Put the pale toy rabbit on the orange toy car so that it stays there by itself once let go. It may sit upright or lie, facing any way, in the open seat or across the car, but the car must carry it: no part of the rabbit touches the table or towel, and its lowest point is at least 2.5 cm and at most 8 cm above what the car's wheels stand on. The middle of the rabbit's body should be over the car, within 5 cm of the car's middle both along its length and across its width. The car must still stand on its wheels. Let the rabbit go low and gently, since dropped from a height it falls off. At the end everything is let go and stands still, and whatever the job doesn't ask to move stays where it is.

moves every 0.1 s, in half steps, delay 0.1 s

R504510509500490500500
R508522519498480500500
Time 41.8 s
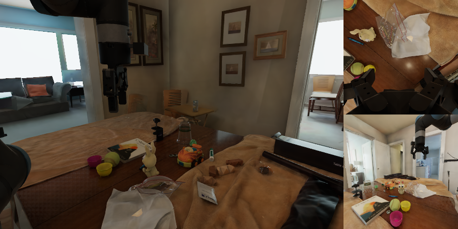C515 R465531370498600501503501400085

R517548546498454502500
R523574567496432503500
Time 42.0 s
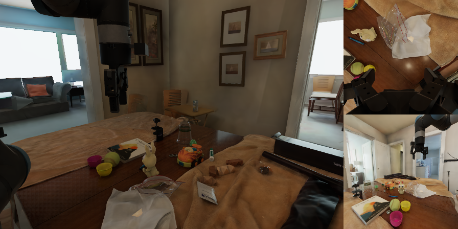C515 R466532372498600501508501400085

R530598588495412505500
R534614601495398505500
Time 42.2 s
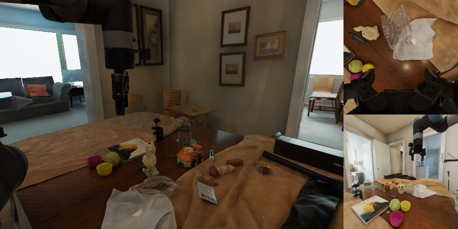C515 R468536376498600500523501403085

R536624609495390505500
R537628613493386505500
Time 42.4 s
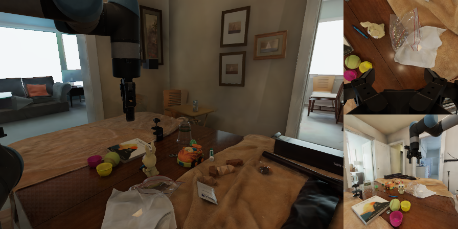C515 R470543383497600499544500410085

R537630615493386505500
R537632615493386505500
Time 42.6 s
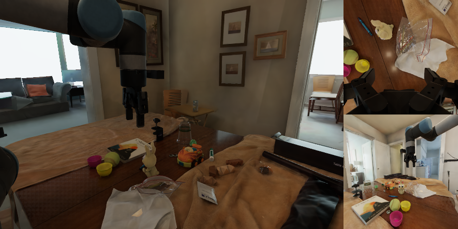C515 R473551389497600497564500423085

R533620606495394505500
R531610596495404505500
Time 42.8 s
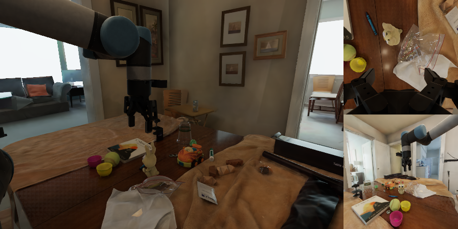C515 R475558396497600494580499440085

R525586575497424505500
R517564556496442503500
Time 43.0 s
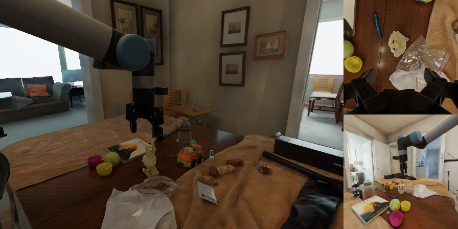C515 R477564402497600493590500457085

R511542536498464502500
R506526521498478500500
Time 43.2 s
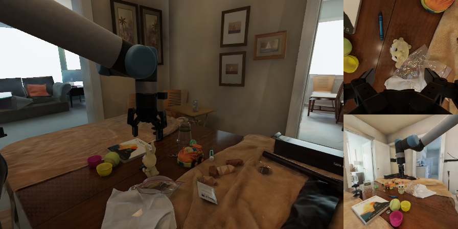C515 R478568405497600492594500467085

R502514512498488500500
R501508504
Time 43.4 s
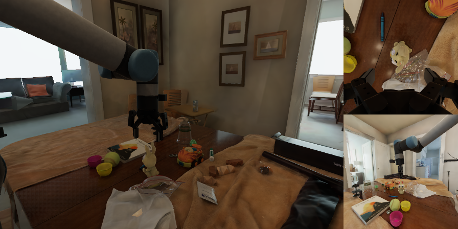C515 R479569406497600492596500471085

R500504502
hold
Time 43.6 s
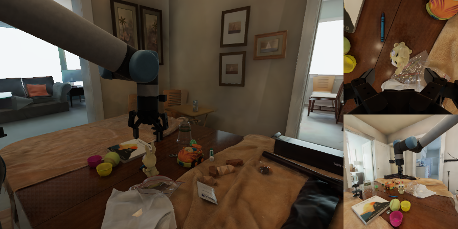C515 R479569406498600492596500472085

hold
hold
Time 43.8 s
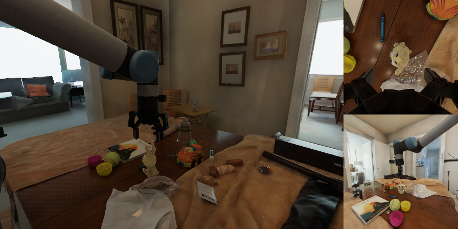C515 R479570406498600491596500472085

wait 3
R500516500
R500530500
R500566500500502500486
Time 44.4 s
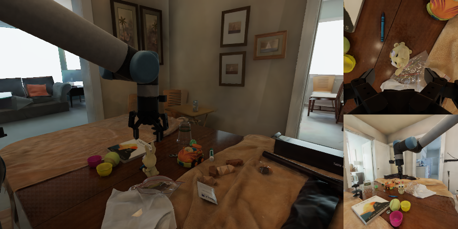C515 R479570407498600491596500472085

R498598500500502500486
R498612498500502500483
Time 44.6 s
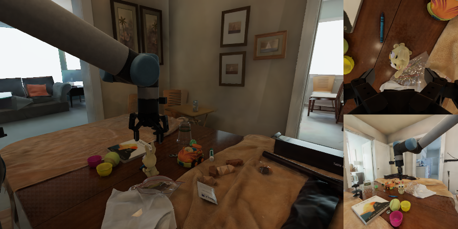C515 R479574407498600491596500472085

R498618498500502502483
R495598497500502502489
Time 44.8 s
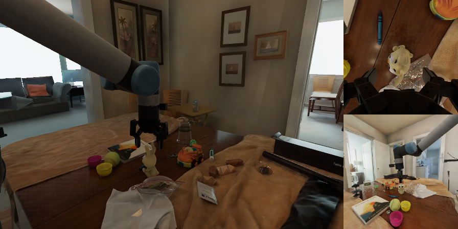C515 R479581407498600491596500472071

R495578497
R497550496
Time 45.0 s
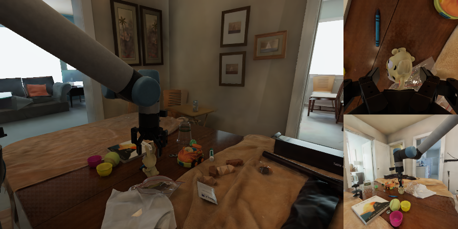C515 R479587407497600491596500472068

R497532496
R497518496
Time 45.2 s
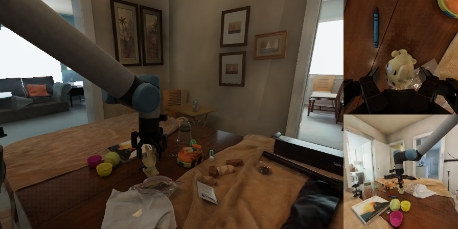C515 R479590407497600491596500471068

R497510496
R497506496
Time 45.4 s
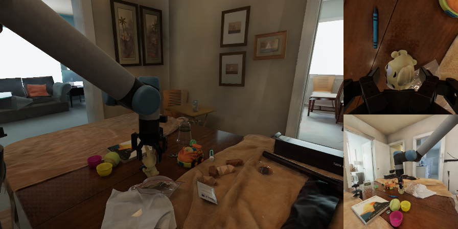C515 R479590407497600491596500471068

R500504498
R500504498
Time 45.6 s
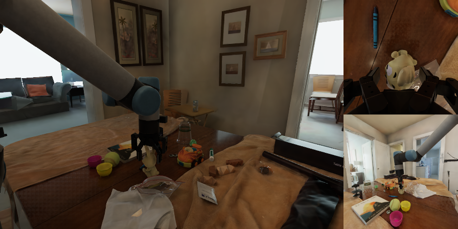C515 R479591407497600491596500471068

hold
hold
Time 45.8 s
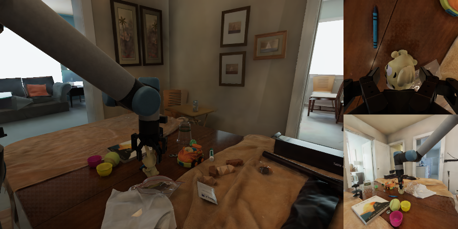C515 R479591407497600491596501471068

hold
hold
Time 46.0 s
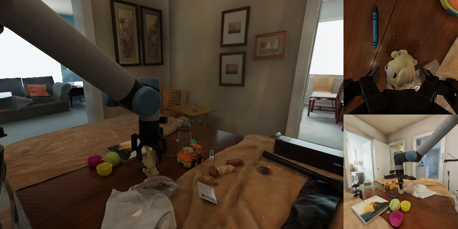C515 R479591406497600491596501471068

hold
R500498500500500498460
R500498500500500498460
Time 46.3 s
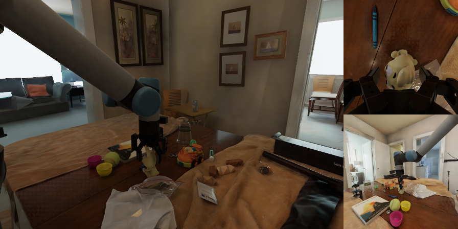C515 R479591406497600492596501471068

R500498500500500500460
hold
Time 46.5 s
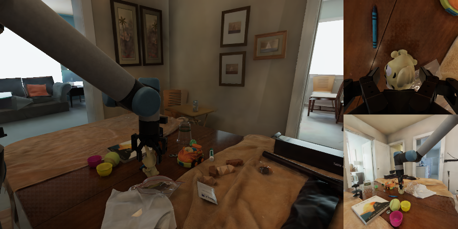C515 R479591406497600491596500471061

R498498500500498500460
R498498500500498500460
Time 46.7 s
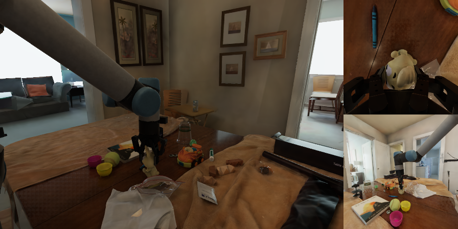C515 R479591406497600491596500471040

R500498500500498500460
R500498500500500500460
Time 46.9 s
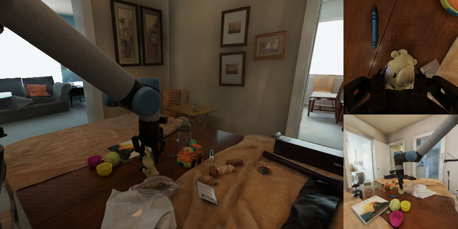C515 R479591406497600491596500471040

R500498500500500500460
hold
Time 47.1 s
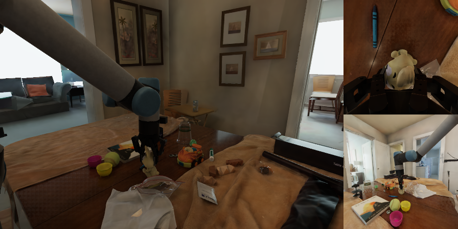C515 R479591406497600491596500471040

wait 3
R500482502
R500466502
R503422504500504500490
R505382503500508500490
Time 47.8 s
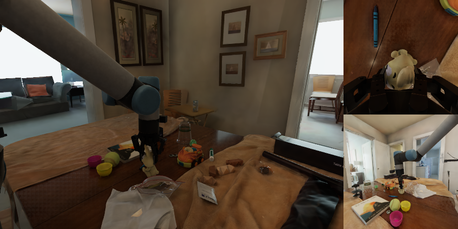C515 R479588406497600491596501471040

R531362522500516500490
R557354540498520500490
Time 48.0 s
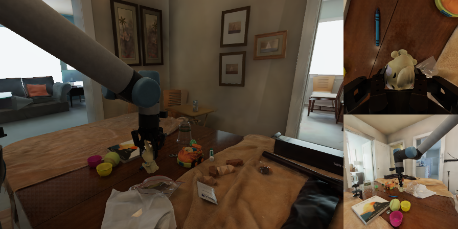C515 R479581407497600491595501469040

R593386567498524500490
R622418588498526500490
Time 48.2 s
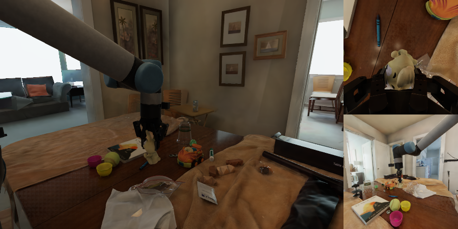C515 R483572410496600491594500465040

R643454602498526500490
R656478610498528500490
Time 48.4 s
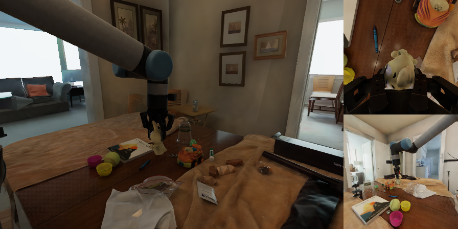C515 R490567415496599491592500460040

R661494613498528500490
R665502614496528501490
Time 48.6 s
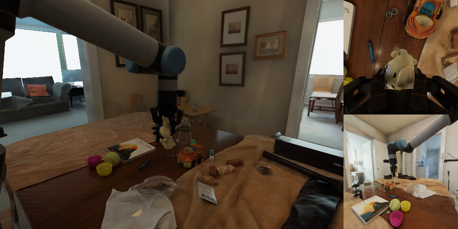C515 R500566422495599491589500455040

R651512604496524501490
R637518595498522500490
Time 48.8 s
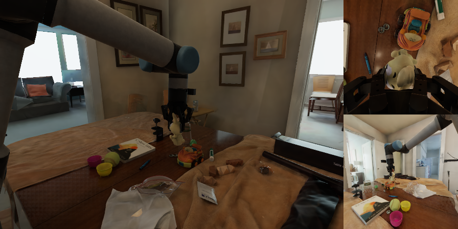C515 R509566429495599490587500450040

R604528571498516500490
R575532550498510500490
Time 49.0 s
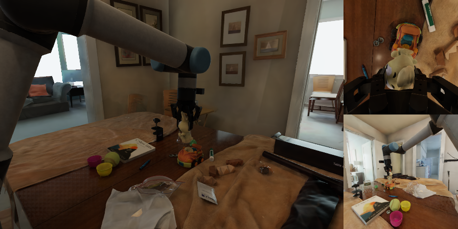C515 R517566435495599490584499446040

R549530531498506500490
R528524517
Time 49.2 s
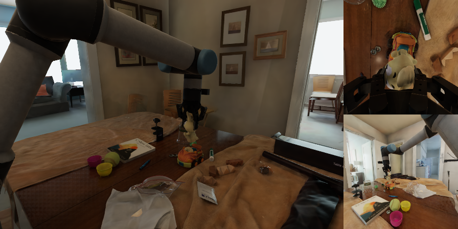C515 R521568438494599490583499445040

R516516507
R509512502
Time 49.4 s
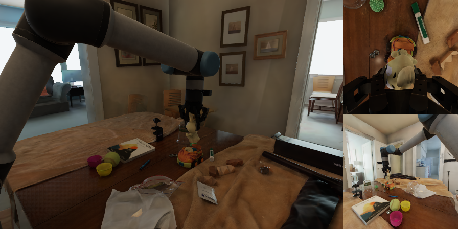C515 R522569438494599490583499445040

R506510501
R504508499
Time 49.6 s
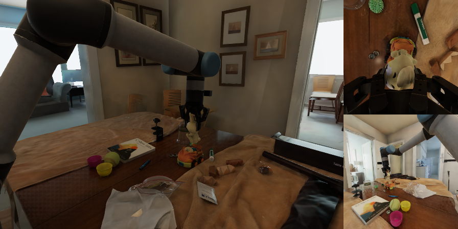C515 R523569439494599490583499444040

R504508499
R504506499
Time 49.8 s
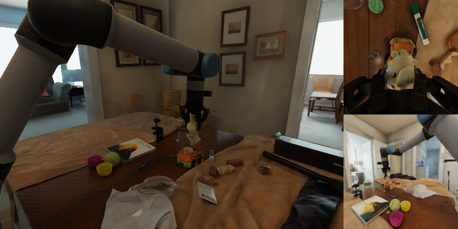C515 R523570439494599490583499444040

R502504500
hold
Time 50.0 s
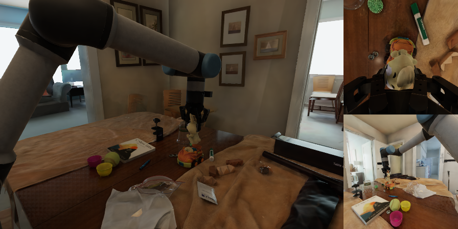C515 R523570439494599489583499444040

hold
hold
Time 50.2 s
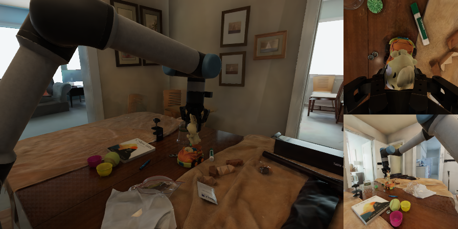C515 R523570439494599489583499444040

hold
R500504500
R500510498502500502490
R500522498
R500532498501500506490
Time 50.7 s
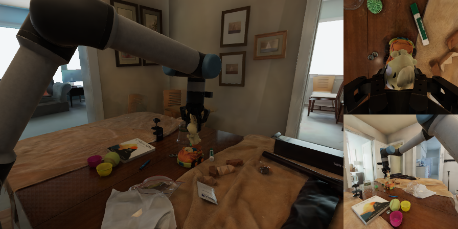C515 R523571439494599490583499444040

R498538498
R498538498
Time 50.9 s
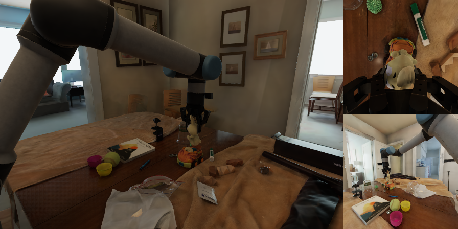C515 R523572438493599490583500444040

R498534498
R498528498
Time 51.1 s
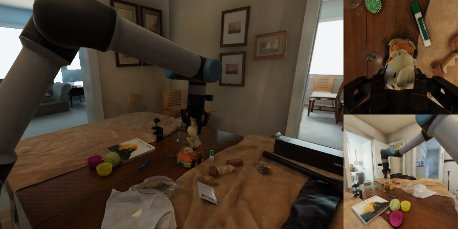C515 R523575438492599490583501444040

R498520498
R496514499
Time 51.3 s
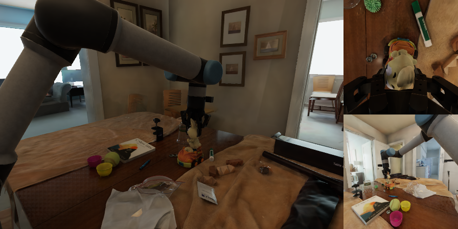C515 R524576438492599490583501444040

R496508499
R496506499
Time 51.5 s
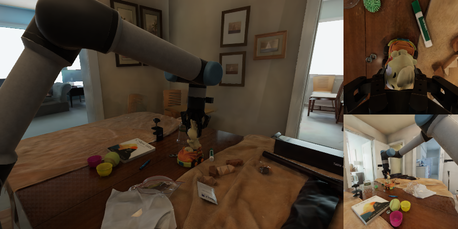C515 R523576438492599490583501444040

R496506501
R498504500
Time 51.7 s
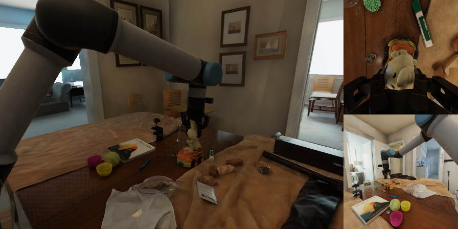C515 R523577438492599490583501444040

hold
hold
